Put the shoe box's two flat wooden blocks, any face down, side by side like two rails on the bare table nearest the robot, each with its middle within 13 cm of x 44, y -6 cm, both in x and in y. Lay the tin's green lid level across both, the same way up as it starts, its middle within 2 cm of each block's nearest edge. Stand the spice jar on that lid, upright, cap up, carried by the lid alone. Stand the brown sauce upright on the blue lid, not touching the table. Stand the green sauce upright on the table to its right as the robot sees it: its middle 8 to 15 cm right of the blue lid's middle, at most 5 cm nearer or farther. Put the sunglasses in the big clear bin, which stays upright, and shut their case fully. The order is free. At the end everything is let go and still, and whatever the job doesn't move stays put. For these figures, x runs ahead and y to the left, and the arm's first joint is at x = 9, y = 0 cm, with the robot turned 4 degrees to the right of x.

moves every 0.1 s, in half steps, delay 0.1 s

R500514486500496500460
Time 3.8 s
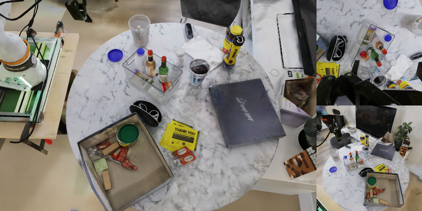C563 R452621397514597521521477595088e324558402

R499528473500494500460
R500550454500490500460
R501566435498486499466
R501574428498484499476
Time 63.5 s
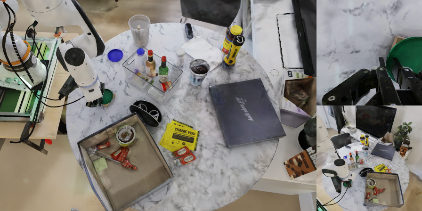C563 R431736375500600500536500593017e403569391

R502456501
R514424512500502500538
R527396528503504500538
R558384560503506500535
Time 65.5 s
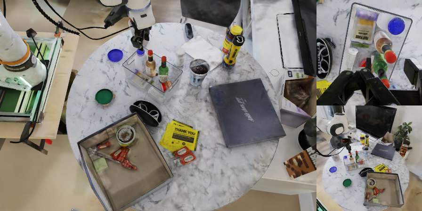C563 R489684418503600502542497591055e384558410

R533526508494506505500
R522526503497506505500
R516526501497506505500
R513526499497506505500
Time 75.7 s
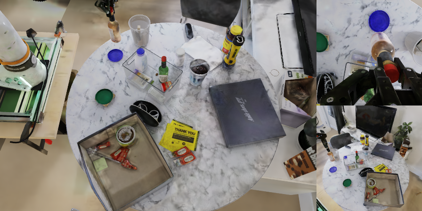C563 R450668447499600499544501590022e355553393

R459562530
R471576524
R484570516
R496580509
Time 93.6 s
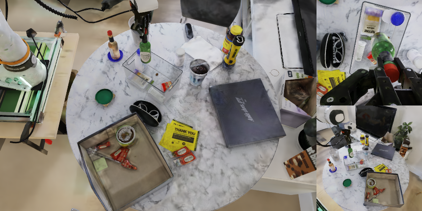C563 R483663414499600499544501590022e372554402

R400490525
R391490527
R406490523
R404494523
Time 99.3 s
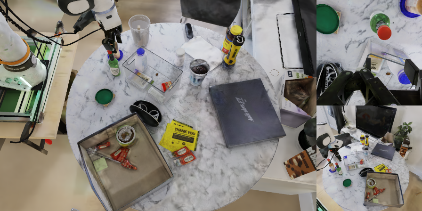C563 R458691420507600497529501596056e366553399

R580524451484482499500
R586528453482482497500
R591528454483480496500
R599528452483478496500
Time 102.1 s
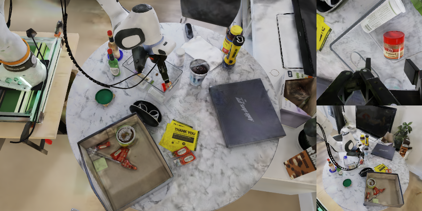C563 R511717396526594478482527595056e413578418

R505538503
R505532503
R504526505
R504520505
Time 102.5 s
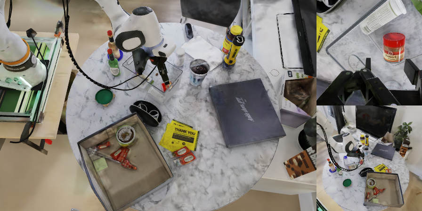C563 R511719396526594478482527595056e414580419

R504518505
R504518505
R504518505
R502516504
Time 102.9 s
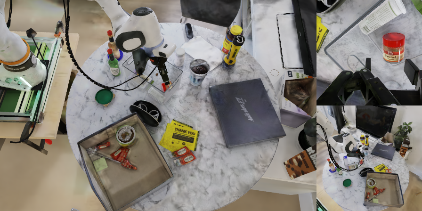C563 R512720396526594479482526595056e415580418

R503512502
R502506501
hold
hold
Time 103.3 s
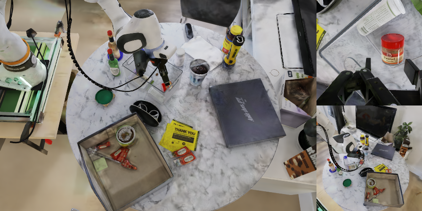C563 R512722397525594479482526595056e416582418

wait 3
R500514503496496499500
R503530502490490498500
R503542502490492498500
R504550501490492498500
R507550497491496499500
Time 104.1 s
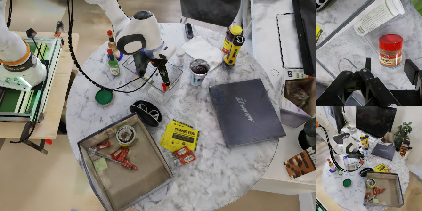C563 R512726398527594479480527594056e418585420

R510546492493498500500
R511540491494498498500
R511538491
R508534491
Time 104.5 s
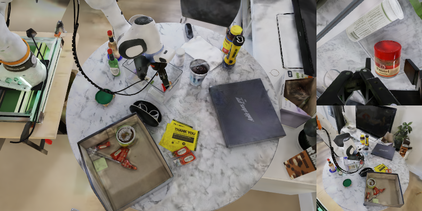C563 R512733398527594478478528593056e421589422

R507534493
R507524493
R507514493
R507504493
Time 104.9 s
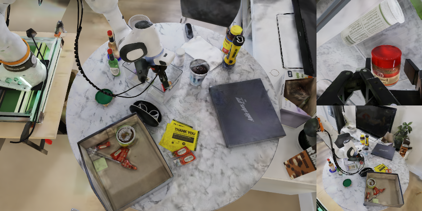C563 R512737398527594477478529593056e423593422

R505500493
R503498492497500500460
R502498494497500500460
R500500497497500500460
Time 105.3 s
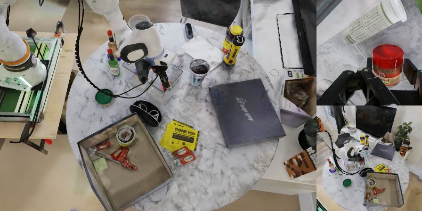C563 R513737397528593477479529593046e423593423

R498500499499500502460
R497500500499500502460
R497500500499500502460
R494486501
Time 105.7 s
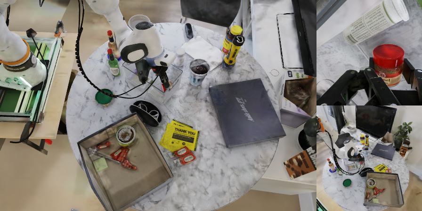C563 R513737397528593476479530593046e423593423

R492472501
R489460502
R486448502
R481432503
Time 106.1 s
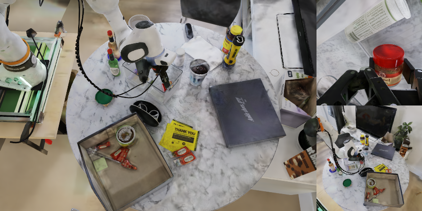C563 R515735397529593476479531593046e422592423

R474418502
R467402502
R463390504
R461384504
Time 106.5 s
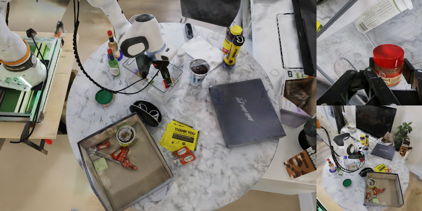C563 R515723396529592475480532593046e417585422

R457382506
R457396506504498505490
R457410506504496505490
R461440507504496505490
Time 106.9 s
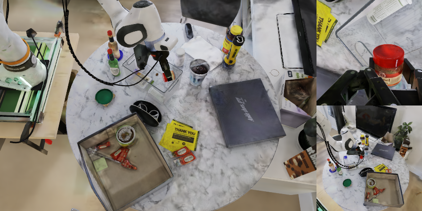C563 R514710396529592475481532593046e411577421

R465464505502496504490
R468482504501496506490
R473492503501496506490
R475494504501496506490
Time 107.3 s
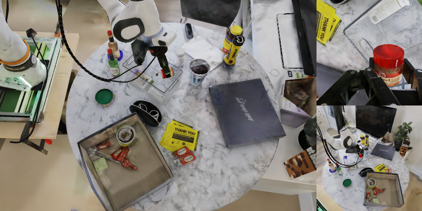C563 R512707397528592475481531593046e407573420

R479492505502496504490
R482490505
R486488502
R492490501
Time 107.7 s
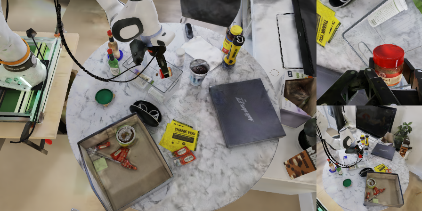C563 R510706397527593475479531593046e406572420

R496496502
hold
R502504501
R504506501
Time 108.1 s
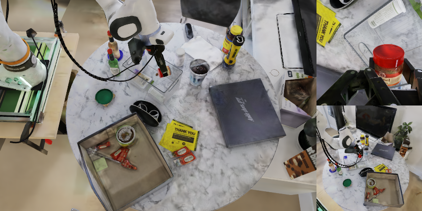C563 R509705397527593476478530593046e405571419

R504504501
R504504501
R504504501
R504504501
R504504501
R504504501
R504504501
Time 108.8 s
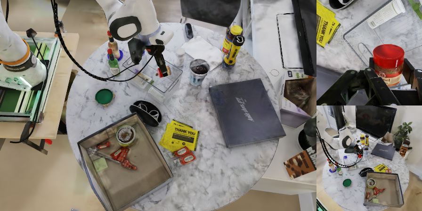C563 R509705397527593476479530593046e405571419

R506504499
R506504499
R507502497
R507500497
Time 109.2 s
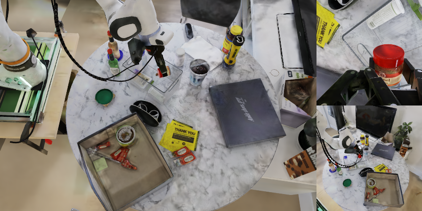C563 R509706397527593476479530593046e405571419

R507498497
R506498499
hold
hold
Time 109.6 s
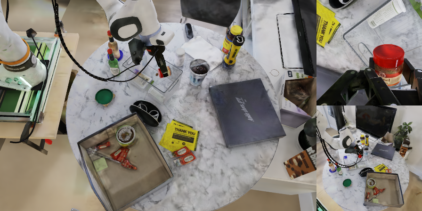C563 R510706397527593476479530593046e405572419

hold
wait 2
R496478499492492504490
R494456498483486510490
R477436494471478517490
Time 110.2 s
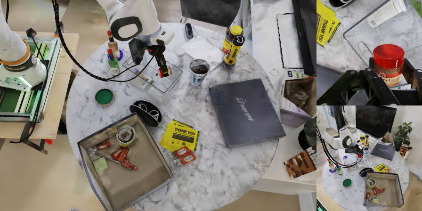C563 R510705397527593475476531592046e404571420

R461422493464474521490
R435426489461472521490
R415440482460470523490
R394462477462472523490
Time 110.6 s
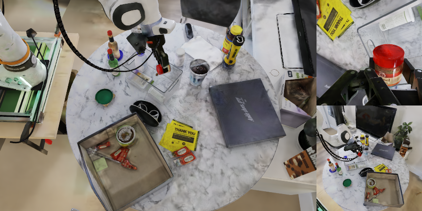C563 R506696396522590461458544579046e400568421

R379480474464476521490
R393488479473482515490
R393490482475484514490
R392490481474482513490
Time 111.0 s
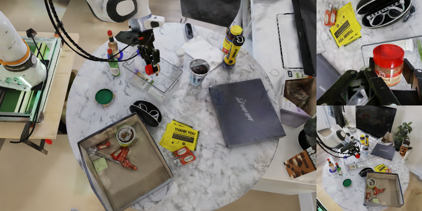C563 R493696393519584450443551564046e393564421

R406488481478486511490
R400490482476484513490
R396490481474482513490
R409488483476484510490
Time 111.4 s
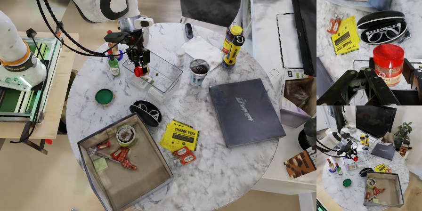C563 R480696390517577439431554549046e388561419

R404490484476482510490
R399488484475480512490
R411488484477482508490
R407490484477482508490
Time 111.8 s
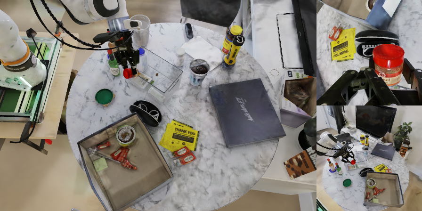C563 R470696388518571432423553536046e384559417

R402490483476480510490
R415490485478482507490
R410490486477480508490
R407490487474478509490
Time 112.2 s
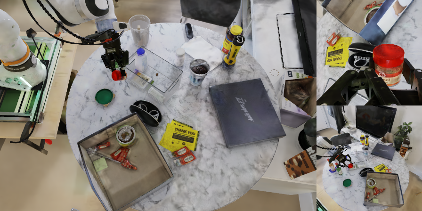C563 R458696385519564426416550522046e381557414

R419490490478480507490
R415496489475476507490
R413500488472472509490
R432498492478478504490
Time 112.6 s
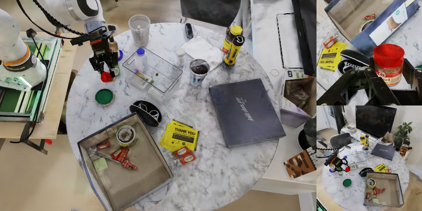C563 R446697383522556420411544506046e378556413

R437510493474476506490
R444518493471472507490
R452536491466468510490
R461550490460466511490
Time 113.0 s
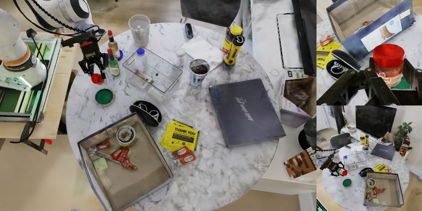C563 R437700383527549417407536491046e380558419

R480562491462468510490
R493572493463468508490e570602673
R508580496465470508490e570618666
R518586498468470507490
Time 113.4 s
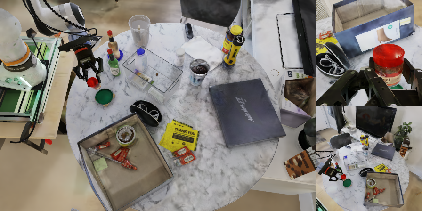C563 R432708382535536414407524472046e386567437

R522588496473474508490
R523582494475476507490
R522566493481480503490
R521556495484484501490
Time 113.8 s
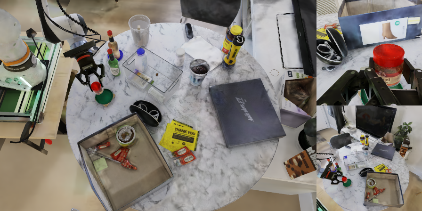C563 R433719383543528414409512459045e393582454

R519544497488486499490
R518536498491488499490
R517528497494488498490
R515518496495490497490
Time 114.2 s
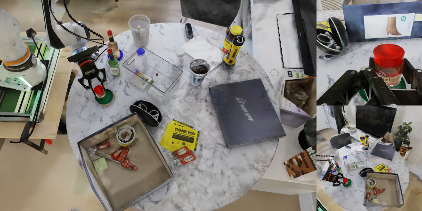C563 R434726383546524414411506454045e395593461

R514514498499492494490
R516512499500494493490
R516512499501494491490
R516512499503496492490
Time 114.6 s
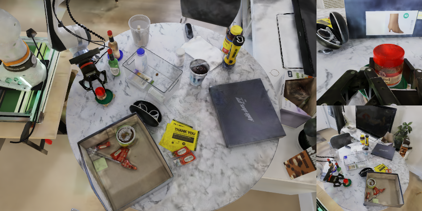C563 R434729383547523415412504452045e396598464

R512508496503496492490
R512502496503496492490
R509498497503498492490
R509496497503498492490
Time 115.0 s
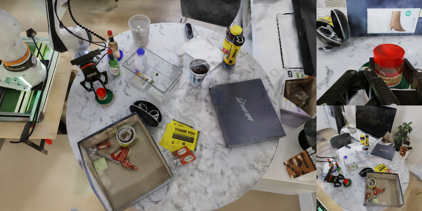C563 R435731383548522415412504452045e397599464

R509496497504498491490
R509496497504498491490
R508496499503496492490
R508494499
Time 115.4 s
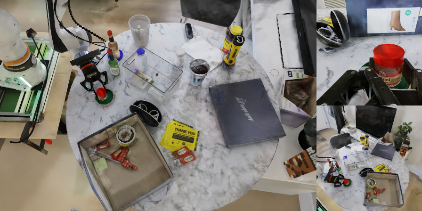C563 R435731383548522415413507452045e397600464

R507494497
R502494497
R500494497
R500494497
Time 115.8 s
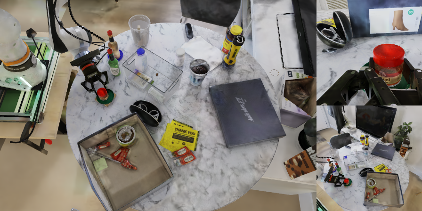C563 R436731383550522416413508451045e397600464

R500494497
R500494497
R500494497
R498496499
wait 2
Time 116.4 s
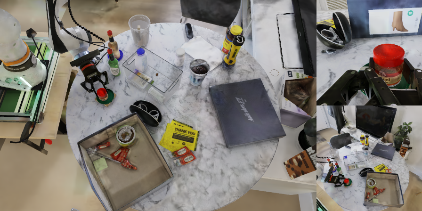C563 R436730382550522416413508451045e397600464

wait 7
R500498503500500500523
R500498503500500500523
R502498501500500500523
R500498500502502501515
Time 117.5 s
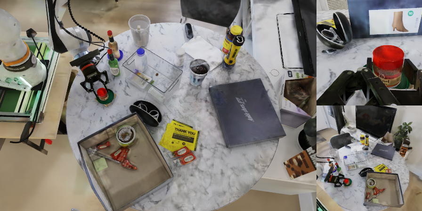C563 R436730383550522416413508451062e397600464

R498498499502502501506
hold
hold
hold
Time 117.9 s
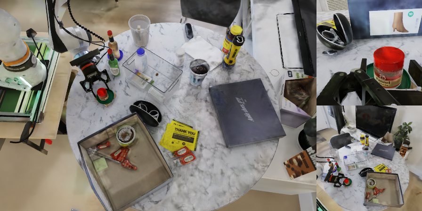C563 R436729383550522416413509451068e397599464

R498504499
R500504500
R500506500
R500506500
R500504500
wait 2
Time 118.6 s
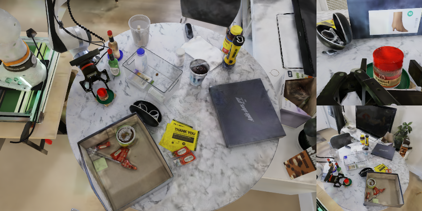C563 R436730383549522416413508451068e397599464

hold
R494488508
R487474515
R483442517
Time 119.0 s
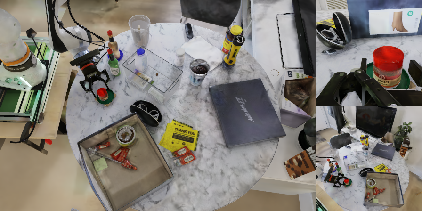C563 R436729383549523416413508451068e396597463

R479412517
R478372514
R478344514
R480328511
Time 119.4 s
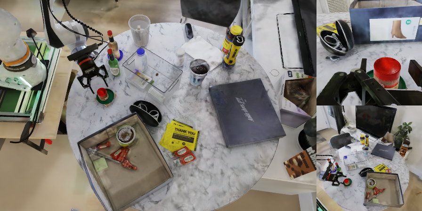C563 R435718385550522416413507451068e391585456

R480322508
R494344498503504500460
R504368491506506499460
R514410488512516489460
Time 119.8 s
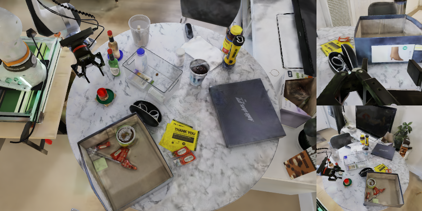C563 R435696385548521415412507452054e382566438

R518440488517526483465
R524464487519534477476
R526474484518540474486
R533480484518544471495
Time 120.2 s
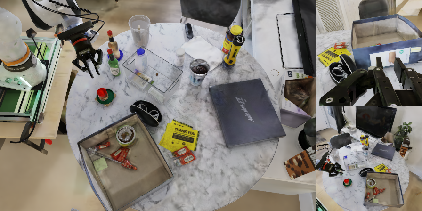C563 R438690382536528411407520468020e379558424

R537486485520544468500
R542494485521546466500
R542502485521546466500
R546508483521546466500
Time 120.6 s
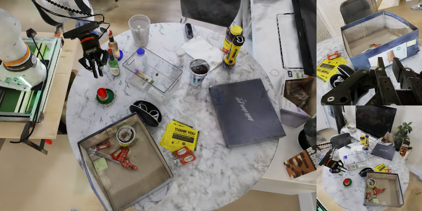C563 R442689380523533408406533489020e380558421

R549512483518546467500
R553518481518546467500
R555522480516546467500
R558524480516546467500
